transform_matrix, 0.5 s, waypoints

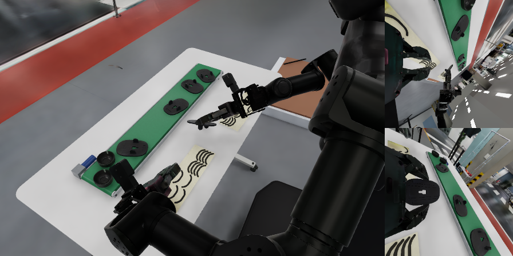R 440 -23 60, 74 30 -60, -9 -84 -54, 80. L 401 240 111, 13 -91 -39, -66 -37 65, 19. Camera 113 645 799, 33 -62 -72, -88 -47 0
right matrix: 0.665 -0.094 0.741 0.440 -0.454 -0.839 0.301 -0.023 0.593 -0.536 -0.600 0.060; gripper: 0.080
left matrix: 0.738 -0.662 0.129 0.401 -0.171 -0.369 -0.914 0.240 0.653 0.652 -0.386 0.111; gripper: 0.019

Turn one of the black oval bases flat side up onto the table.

right matrix: 0.711 -0.081 0.699 0.435 -0.252 -0.957 0.146 -0.025 0.657 -0.279 -0.700 0.042; gripper: 0.067
left matrix: 0.585 -0.810 0.033 0.385 -0.412 -0.332 -0.848 0.290 0.698 0.483 -0.529 0.097
